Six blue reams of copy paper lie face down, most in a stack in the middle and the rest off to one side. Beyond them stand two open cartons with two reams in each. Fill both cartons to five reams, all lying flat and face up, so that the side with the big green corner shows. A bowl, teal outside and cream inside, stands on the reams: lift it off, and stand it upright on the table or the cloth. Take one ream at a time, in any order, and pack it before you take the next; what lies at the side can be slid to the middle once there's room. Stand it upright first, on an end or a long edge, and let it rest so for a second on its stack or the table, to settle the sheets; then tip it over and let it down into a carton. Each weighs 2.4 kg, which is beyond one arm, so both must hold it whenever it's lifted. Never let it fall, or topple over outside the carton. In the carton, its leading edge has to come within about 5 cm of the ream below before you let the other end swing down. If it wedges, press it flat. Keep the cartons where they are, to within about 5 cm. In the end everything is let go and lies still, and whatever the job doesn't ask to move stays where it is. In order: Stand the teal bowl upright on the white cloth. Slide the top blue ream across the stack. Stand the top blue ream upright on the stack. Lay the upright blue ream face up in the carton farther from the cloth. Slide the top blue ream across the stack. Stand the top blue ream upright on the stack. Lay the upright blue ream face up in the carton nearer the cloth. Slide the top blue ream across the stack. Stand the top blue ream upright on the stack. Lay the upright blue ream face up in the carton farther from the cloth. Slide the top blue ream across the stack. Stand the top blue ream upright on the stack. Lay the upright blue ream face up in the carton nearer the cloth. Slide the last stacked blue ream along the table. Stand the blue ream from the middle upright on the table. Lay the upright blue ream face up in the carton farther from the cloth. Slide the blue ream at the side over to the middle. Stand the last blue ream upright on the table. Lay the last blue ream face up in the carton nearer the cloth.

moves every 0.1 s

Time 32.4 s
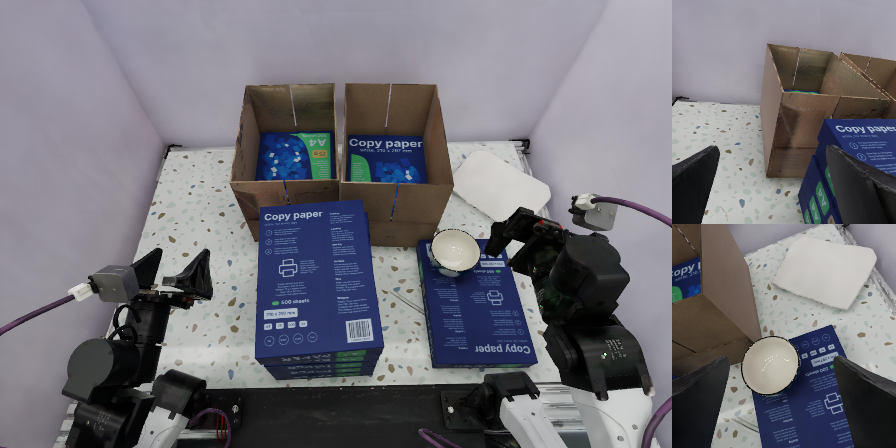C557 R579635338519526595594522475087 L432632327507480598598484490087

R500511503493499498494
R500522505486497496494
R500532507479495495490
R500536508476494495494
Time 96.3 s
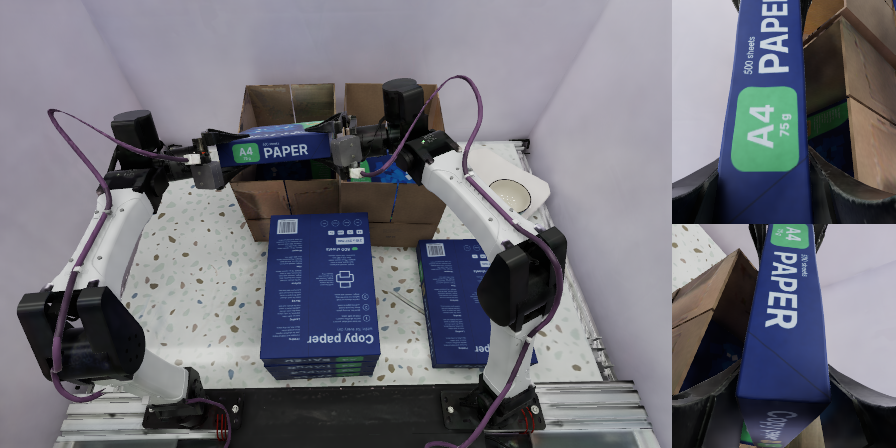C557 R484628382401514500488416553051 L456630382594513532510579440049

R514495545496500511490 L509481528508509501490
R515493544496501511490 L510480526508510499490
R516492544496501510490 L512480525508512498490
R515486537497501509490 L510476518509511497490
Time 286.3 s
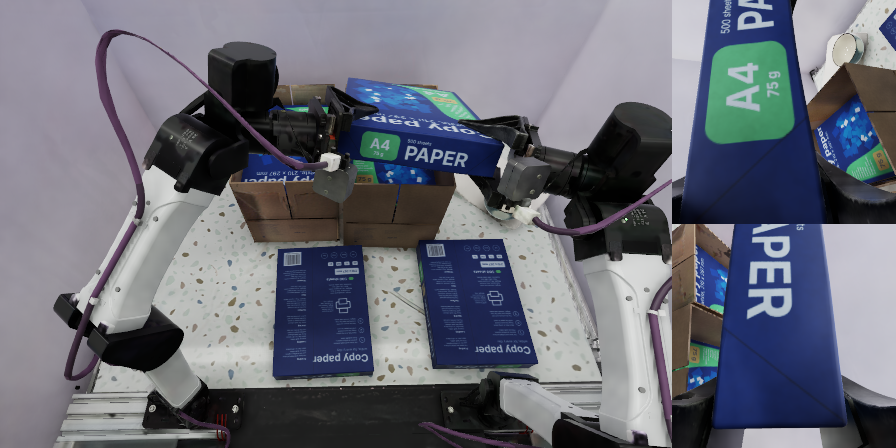C557 R541594350407502537514410542048 L512591354595526516481592465050

R499496505510501500490 L503506494502506498490
R499503507510501500490 L503512496502507497490
R499506506510501500490 L502514495501508497490
R498500503512501500490 L500508492503509496490
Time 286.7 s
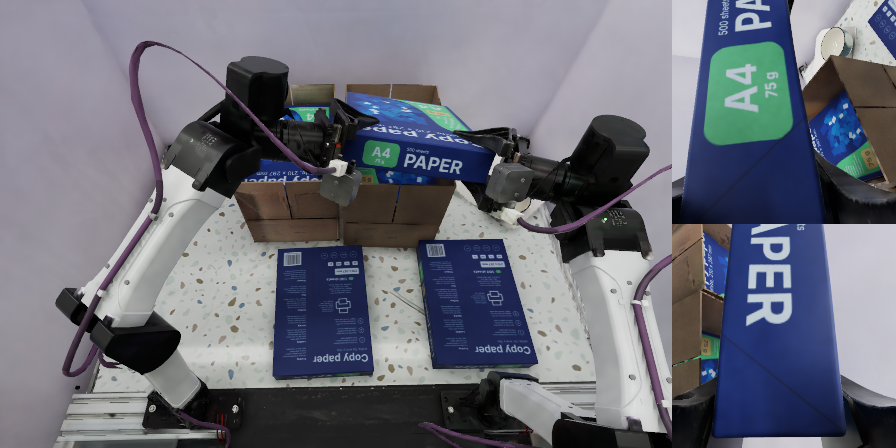C557 R542605354408505540516413547048 L513601358594530516478589461051

R496492499515500500490 L497500489504509494490
R495486497518499500490 L496493488506509493490
R495483496519499500490 L494489486507510492490
R494481495519498500490 L494487485507510492490
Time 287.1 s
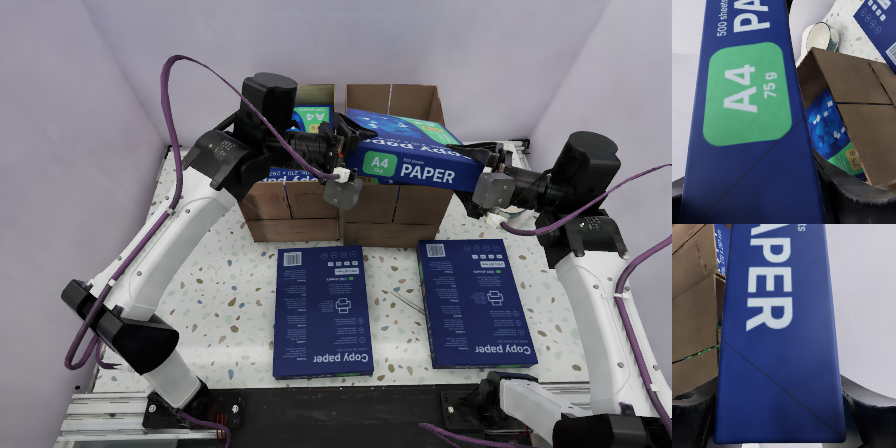C557 R542615358409506542517415550048 L514611361594533514476588458051

R494481494520498500490 L493486484507510491490
R494481495520498500490 L493485483507510491490
R494484495518498501490 L492488484505510491490
R495488496516498501490 L492490484502510492490
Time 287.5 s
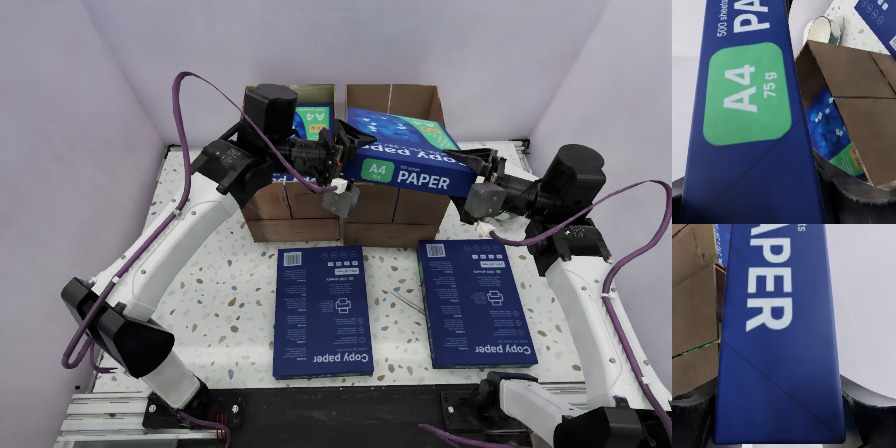C557 R542619360410504544518412544048 L514615363594531514475590465051

R495491497514498501490 L492494485500510492490
R499488496511497501490 L496492485498510492490
R503485495509497501490 L500491485496510491490
R507483495507497500490 L504491485494510491490
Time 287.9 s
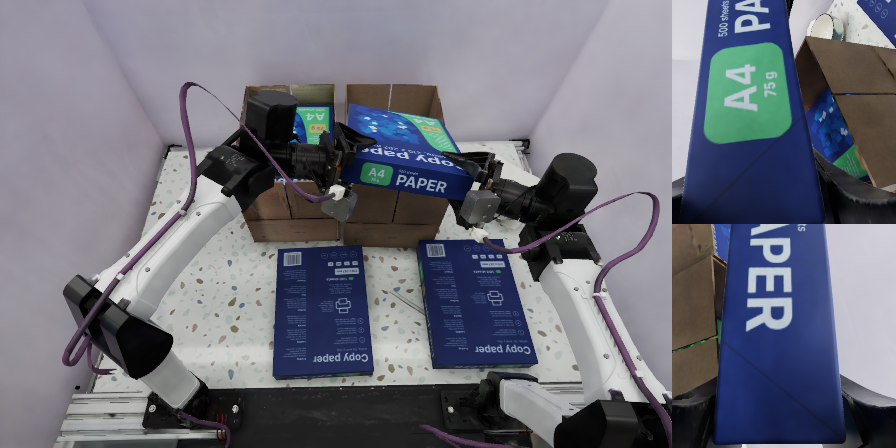C557 R543622361410502545518410540048 L514617364595530514476592468051

R509483496506496500490 L508492487493511491490
R512483497506497500490 L511493488493511491490
R515479497508497499490 L515491489495512490490
R517475497510498499490 L517488489496512489490
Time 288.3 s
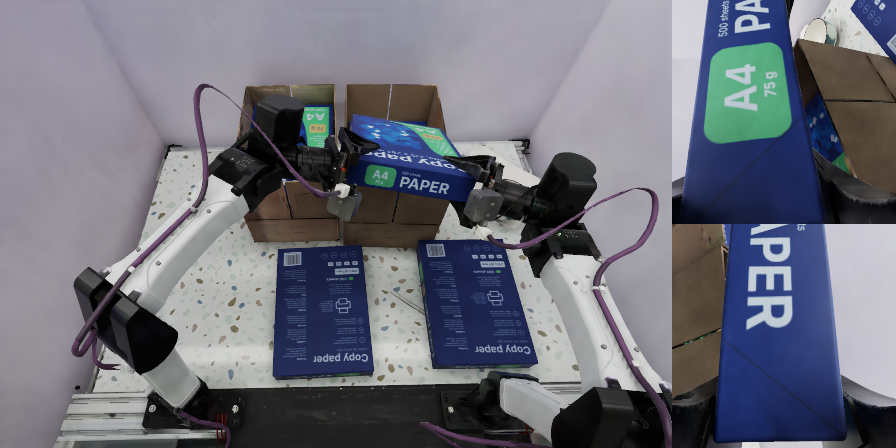C557 R545626362410504544518413545048 L516622366595530512476590463051

R517471496511497498490 L517486489498512488490
R512469505510495497490 L513485501496511487490
R507468514509494497490 L509485514495510486490
R504468522507493496490 L506486526494509485490
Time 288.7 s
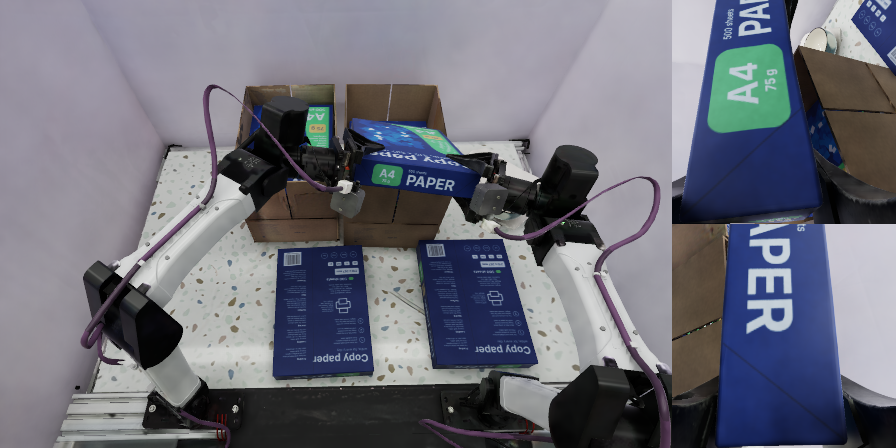C557 R547628366409507541516414549048 L518624368596527508479589459051

R500467524507492497490 L503484531494509485490
R497462522507491497490 L501479531494508485490
R495459519509490498490 L499474531495508485490
R493456517509488499490 L497471530496507484490
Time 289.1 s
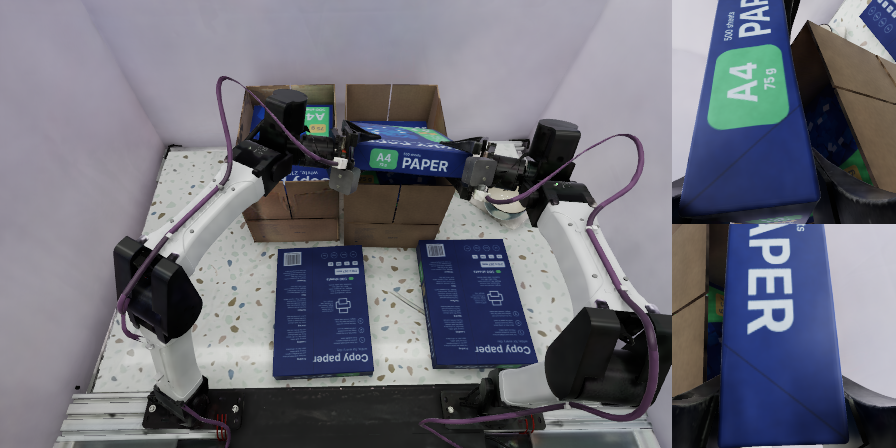C557 R547632378409514540512419557049 L518629380597522506484585451051

R491454516510487500490 L496468530497507484490
R489453514510485502490 L495466529497506485490
R487452512509484504490 L493464529496506485490
R485455511507484505490 L490465529495505486490
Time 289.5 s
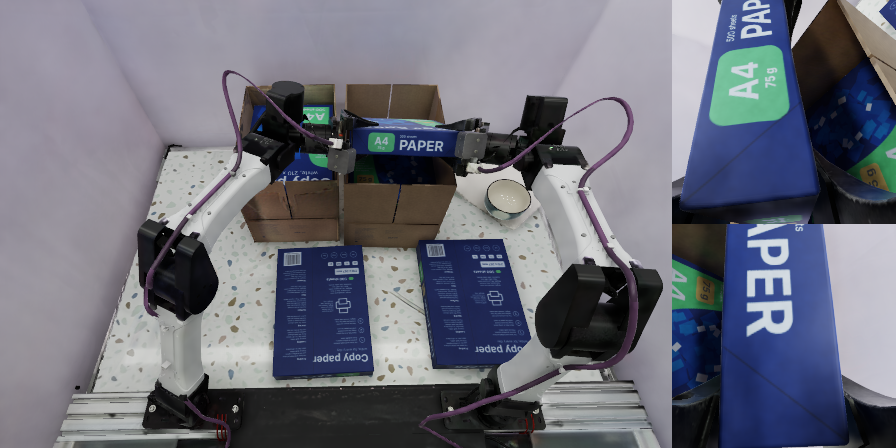C557 R548633390410520538508421560049 L519631391599514505490584447051

R482457510506483506490 L488467529494505487490
R482457503505483507490 L488465523494505488490
R482458496505484509490 L488464517494506490490
R482459490504484511490 L488464512493507491490
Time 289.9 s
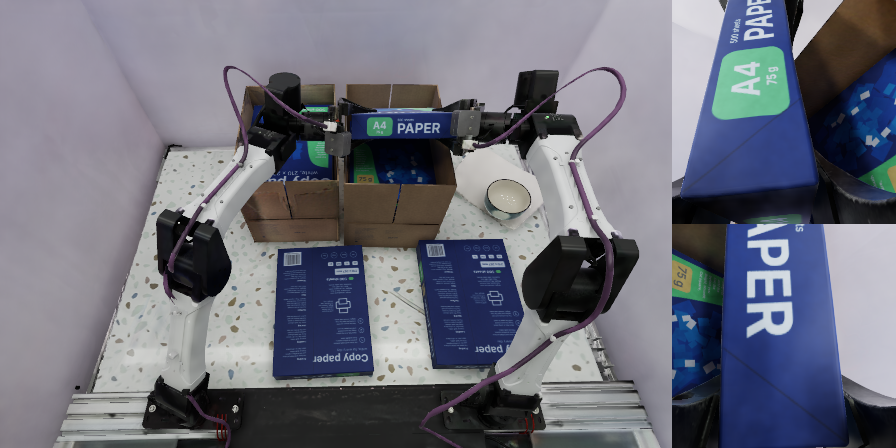C557 R548631400410524537504421561049 L519630400600507502495584445050

R482462490503485511490 L487465512493506493490
R482463494503485511490 L488466515493503494490
R482465497504485511490 L487468519494501494490
R482468499506485511490 L487471521497497494490
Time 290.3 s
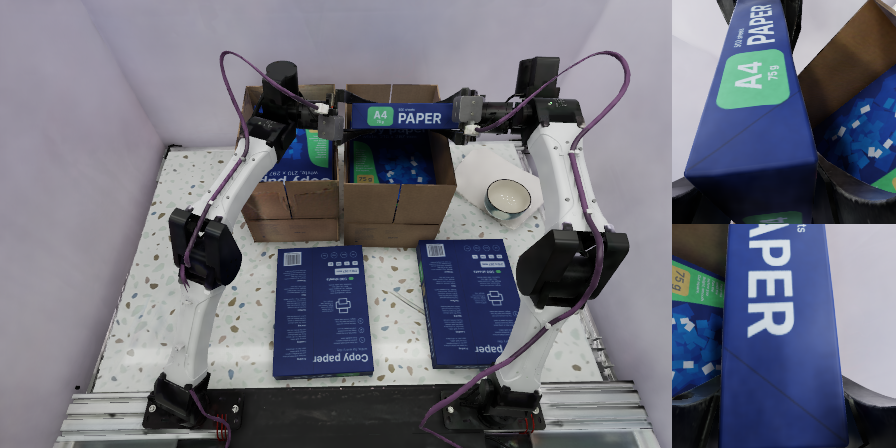C557 R548629402410526535505426567049 L519627402600503493493579439050

R482471502507485511490 L487474523498494494490
R485476502507488509490 L489482519498494496490
R487481503507489508490 L490488515498495498490
R488486503507491507490 L492494512497496499490
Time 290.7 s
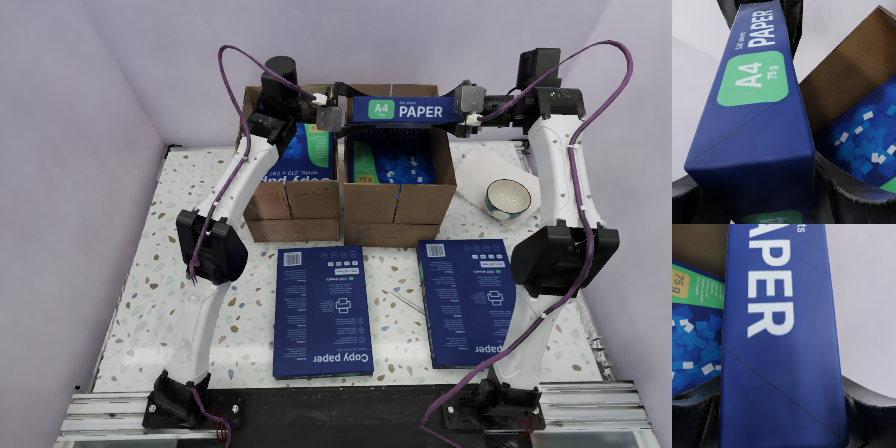C557 R548628403410526534505428570049 L519625403600501491494577437051

R488486502507491506490 L492495512498495499490
R489489503507492506490 L493498510498496499490
R490490505506493505490 L494500509497496499490
R491492506506493504490 L495503507497497500490
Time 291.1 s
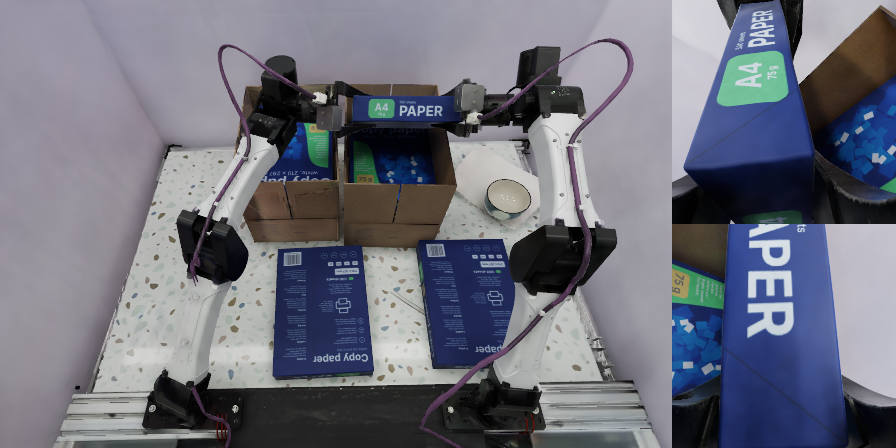C557 R548628403410527534505429570048 L519625403600501491494577437051

R492494507505494504490 L496505506496497500490
R492496507505495504490 L497508505496498501490
R493497508505495504490 L497509505496498501490
R492496507505495504490 L497509505496498501490
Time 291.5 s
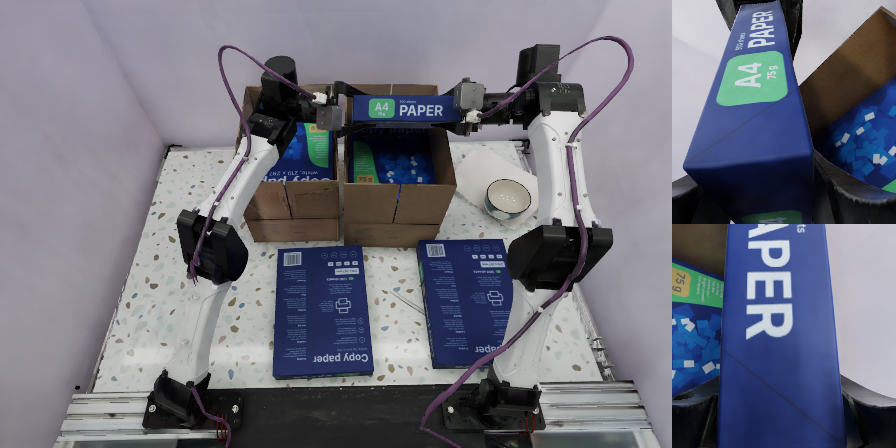C557 R548628403410528534504429571048 L519625403600500491494577437051

R493496508505495504490 L497509505496498501490
R492496508505495505490 L497509505496498501490
R492496507506494505490 L497509505496497501490
R491496507506494506490 L497509505496497501490
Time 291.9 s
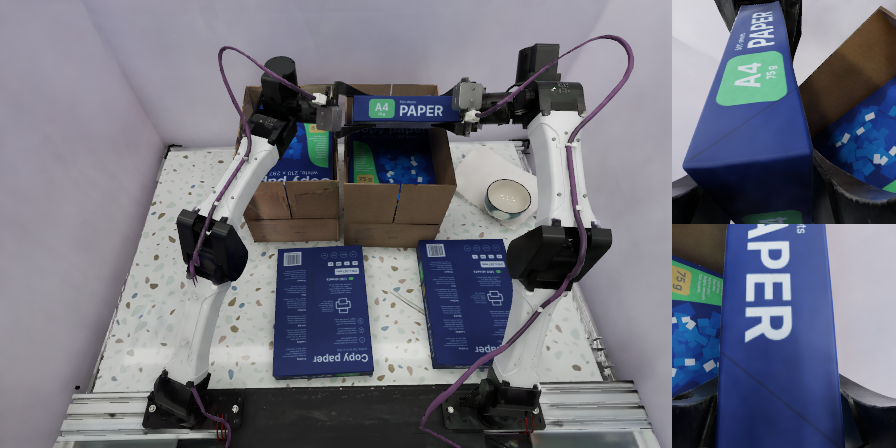C557 R548628403411529534504430571048 L519625403600500491494578437051

R491496507506494506490 L497509505495497501490
R491496508506494506490 L497508505495498501490
R491496508505494506490 L497508505494498501490
R491495508505494506490 L497508506495498502490
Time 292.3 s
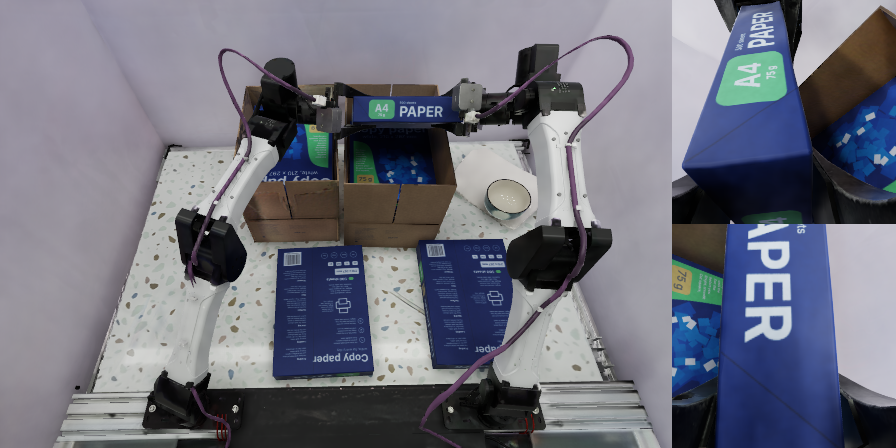C557 R548628403411530534503429571048 L519625403600500491495578438051

R491495508505494506490 L497508505495498502490
R491495508506494506490 L498507505495498502490
R491495508506494506490 L498507505495498502490
R491495508506494506490 L498507505495498502490
R491495508505494506490 L498507505495498502490
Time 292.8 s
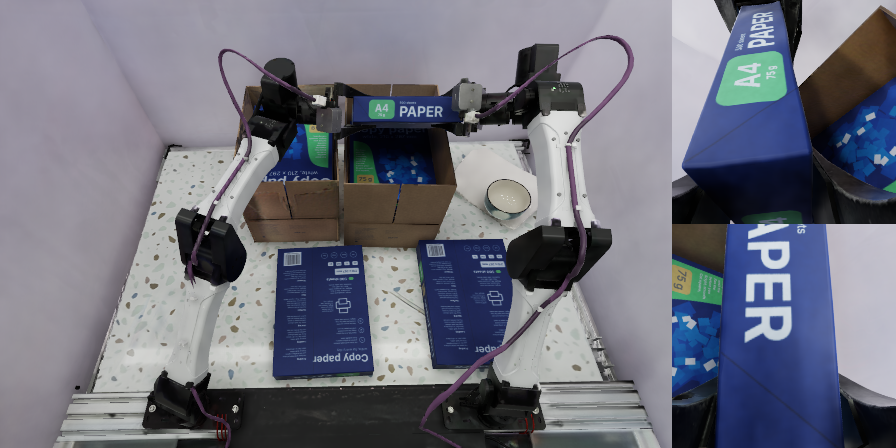C557 R548628403411530534503429571048 L519625403600500491495578438051

R490495508506494506490 L498507505495498502490
R490495508506494506490 L498507505495498501490
R491495508505494506490 L498506504495498501490
R491495508505494506490 L498507504495499501490
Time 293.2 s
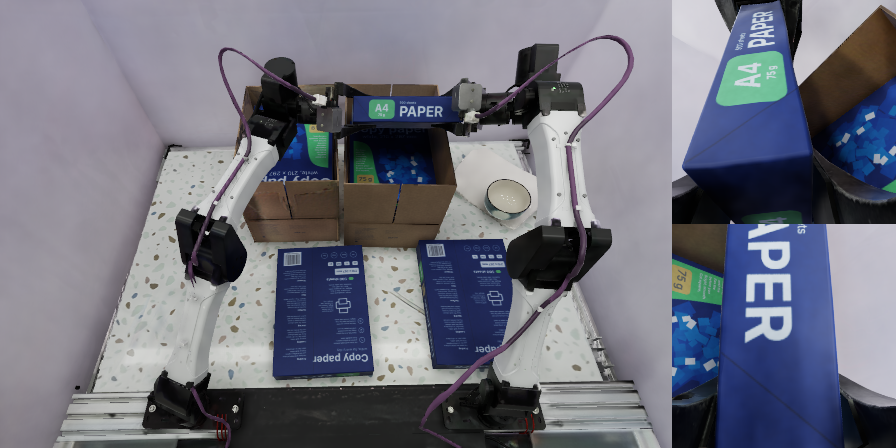C557 R548628403411530534503429571048 L519625403600500491495578438051

R491495508506494506490 L498507503496499501490
R491495508506494507490 L498506503496499501490
R491495508506494507490 L498506503496499501490
R491495508505494507490 L498506503496499501490
R490496508505494507490 L498506503496499501490
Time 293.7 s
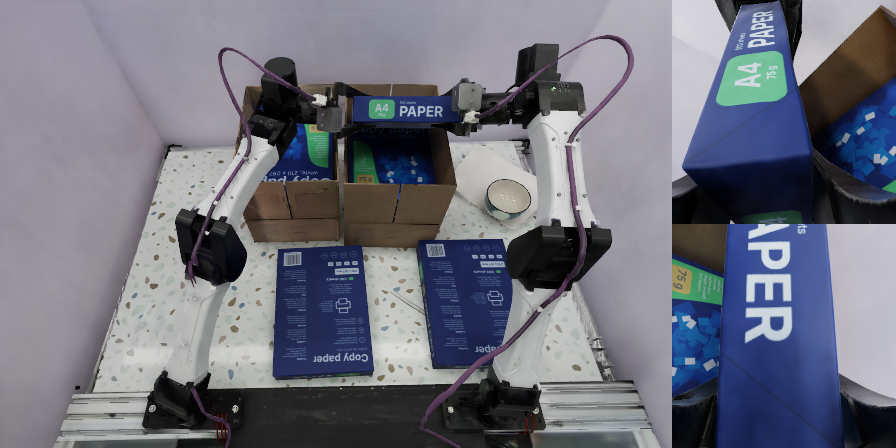C557 R548628403411530534503429571048 L519625403600500491495578437051

R490495508505494507490 L498506503496499501490
R490495508505494507490 L498506503496499501490
R491495508505494507490 L499506502496499501490
R491495508505494507490 L500506502496499501490
R491495508505494507490 L500506501496499501490
R491495508505494507490 L500506502497500501490
R490495508505494507490 L500506501497500501490
R490495508505494507490 L500506501497500501490
R491496508505494507490 L501506501497500501490
R491495508505494507490 L501505501
R491496508505494507490 L500505501
R490496508505494507490 L500505501
R490496508505494507490 L500505501
R490496508505494507490 L501505501
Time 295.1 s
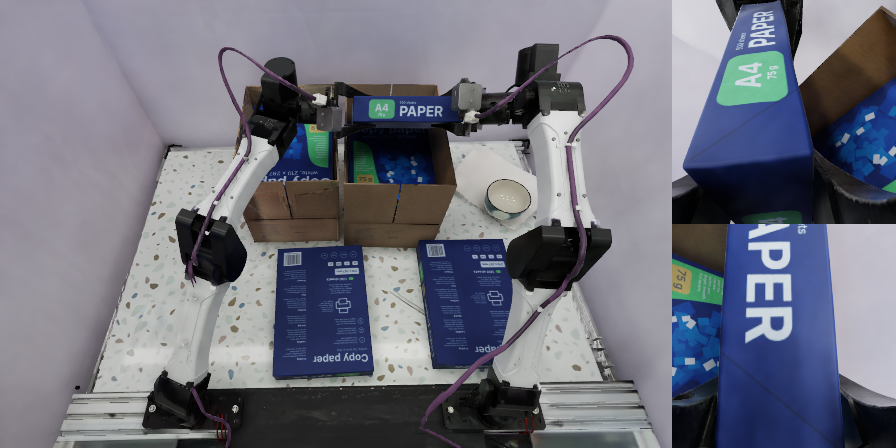C557 R548628403411530534503429571048 L519625403600500492495577437051

R491496508505494507520 L500505501498500501518
R491496508505494507520 L500505501498500501518
R491496508505494506520 L500505501498500501517
R490500503501494507500
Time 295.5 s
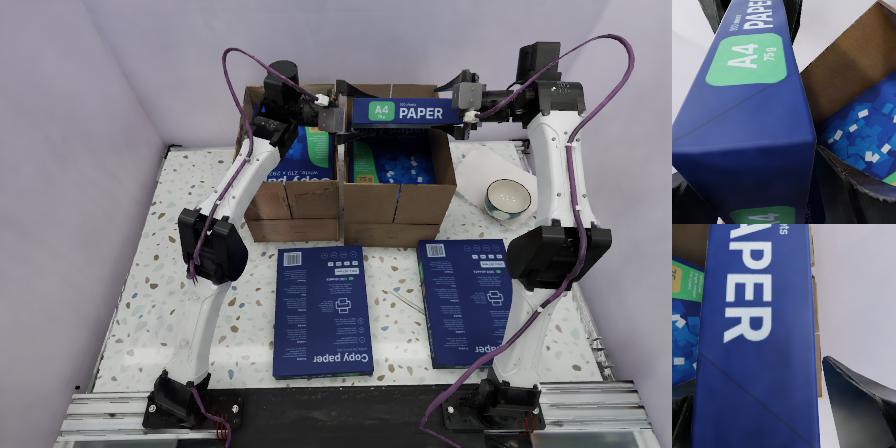C557 R548626405411529535503426568070 L520629404600501492494574433067

R490501503501494507500 L500492497
R490501503501494507500 L499486496504501498500
R490501503501494507500 L499486496504501498500
R495499502501495505500 L494483496505500499500
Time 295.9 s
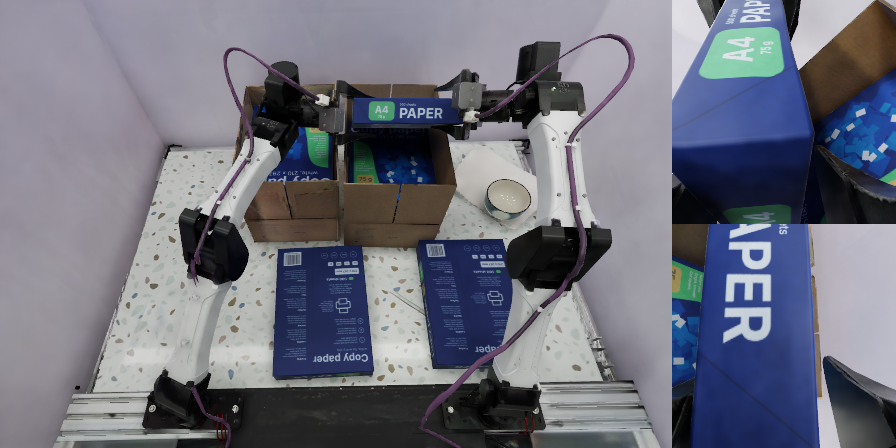C557 R548626405411529535503426568070 L520630404600502492494573432067

R501496502502497504500 L490479496507500500500
R506492502504498502509 L485475496510498501512
R512489501506499500509 L480472497512496502512
R518487499506501499514 L476480499513496503516
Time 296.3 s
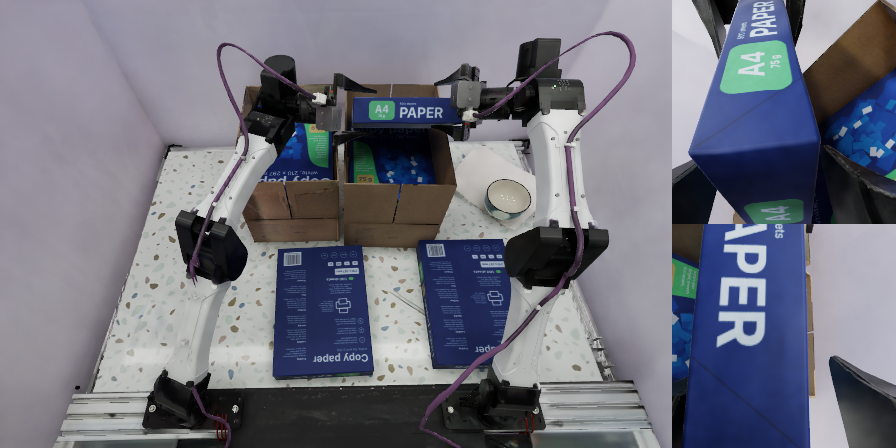C557 R548625406412530537501424565082 L517627404600503494493577437080

R523488496506502498506 L474479497515496503508
R528487493505505497500 L473473493518497502506
R534487490503507497500 L473470488519499502500
R540486488502509496500 L474473486518500502500
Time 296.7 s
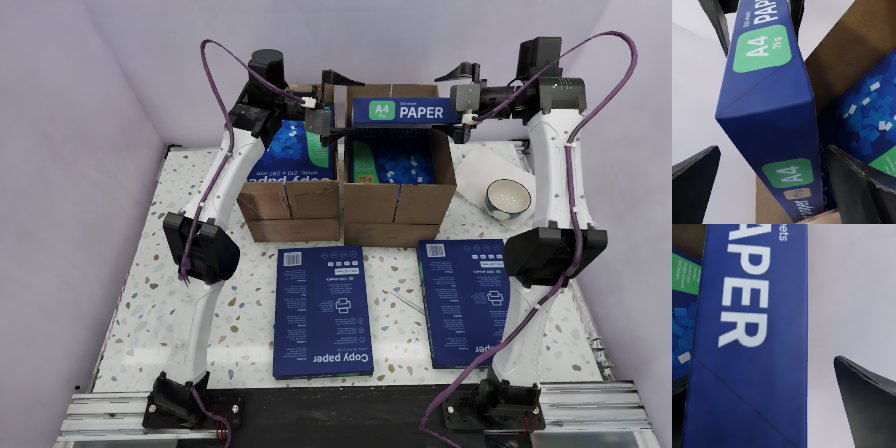C557 R549624406413531537498421562088 L511623404600507498493584447086

R545484485501511495500 L474480486517500503500
R549482483501513495500 L475487487515501503500
R549479480501513496500 L474486487515501503500
R541477480501511498500 L478486488512501502500
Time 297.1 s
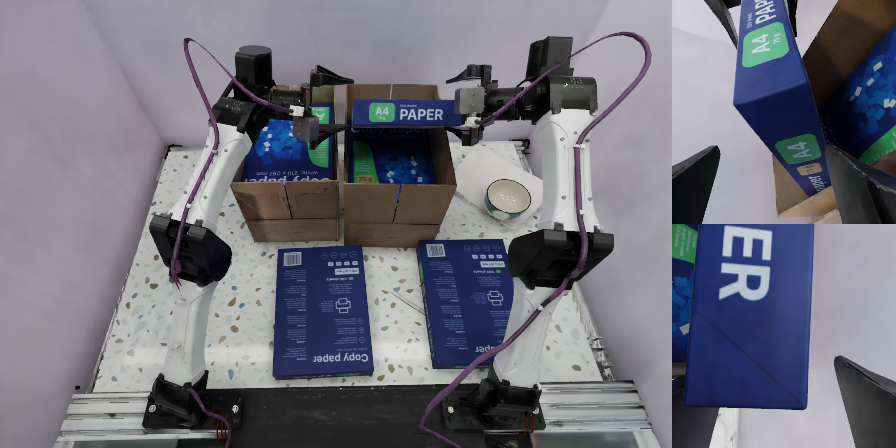C557 R556626406419538544496421561089 L505621403599511500490590458086

R536475479501509499500 L482487487511502501500
R531474479501507501500 L486488486510503501500
R528472478502506502500 L487487484509503501500
R517476475499503506500 L488488485507503500500
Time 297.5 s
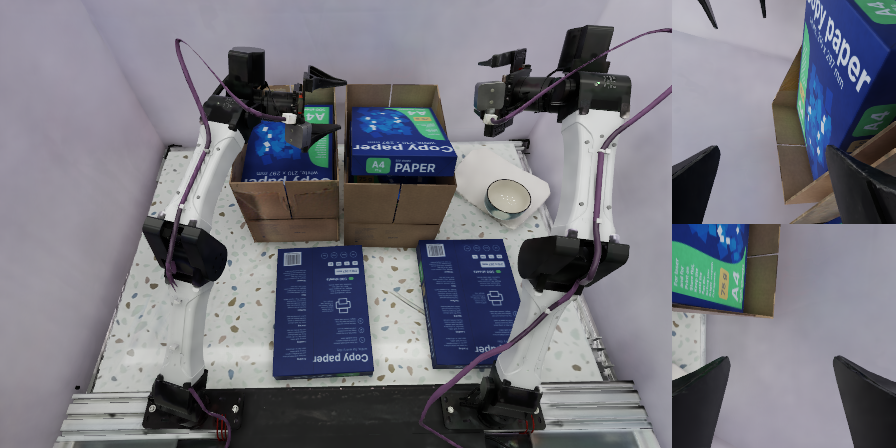C557 R571614409431537562492411545087 L502621403599514501487592464086

R493504466485498512500 L487486485507503500500
R479527468475494516500 L487485485508503500500
R479544471470494518500 L487487484508504500500
R480550473467494519500 L489488485507504500500
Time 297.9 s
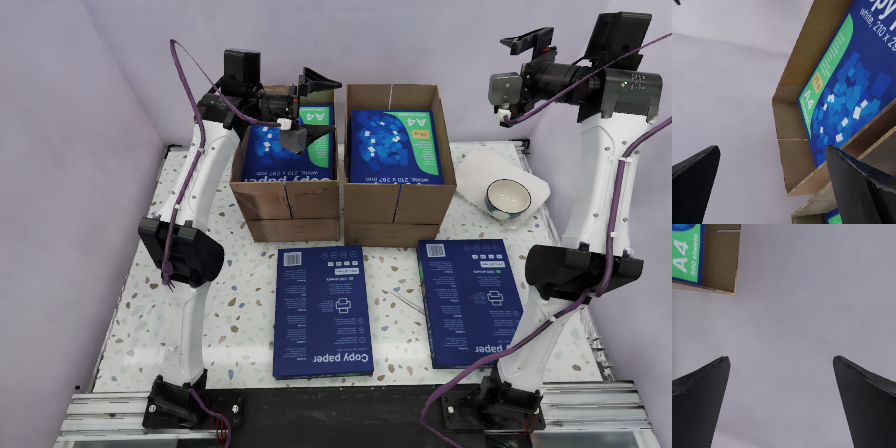C557 R574604407435533569488407534087 L499622402599516501485594468086

R479554474466494520500 L491485486506503499500
R477552474467493520500 L494483486505503498500
R475551474467493521500 L496485487503503498500
R475551474467493521500 L496486488503503498500
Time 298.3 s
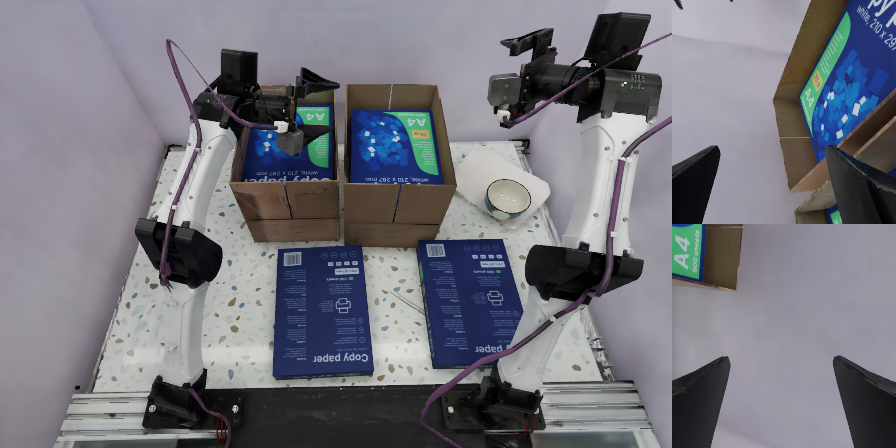C557 R575605407436534569488407535087 L498621401599517502484594471086

R475551473467493521500 L497487489503503498500
R476548473468493521500 L497488490502503498500
R477540472471493520500 L498491491500503498500
R478528472476493518500 L499497495
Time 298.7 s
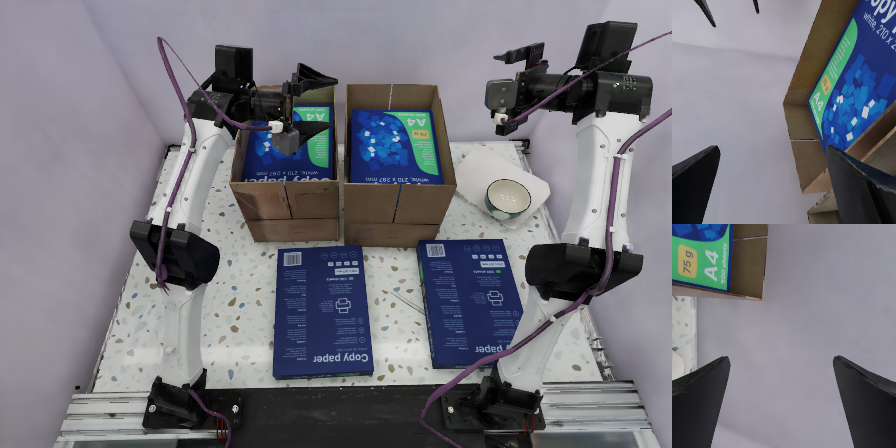C557 R574613406433538564493411546087 L497617398599515500486596475086

R480522475480494515500 L500503499
R484519478483495512500 L501506501
R488517482486496508500 L501507502
R491513485489497506500 L500506503
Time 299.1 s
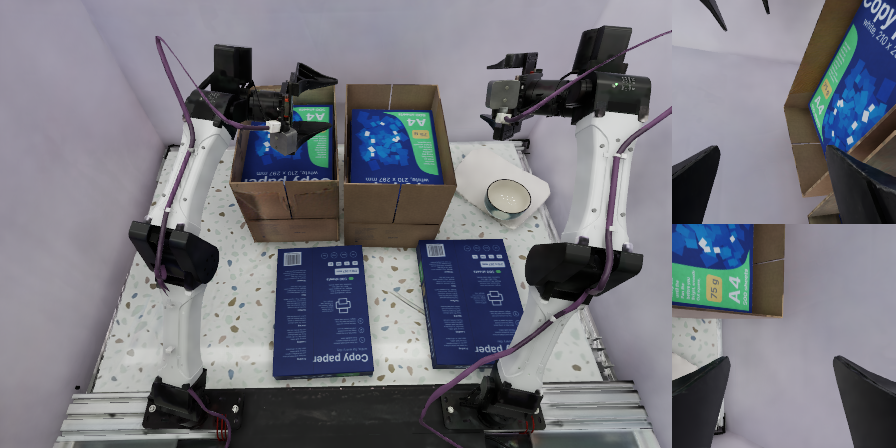C557 R570616402427538557499416555087 L497617398599514499486595474086

R494510488492498503500 L501506503
R497507492495499501500 L500504503
R499504496497500500500 L500503503
R500502498 L500503503
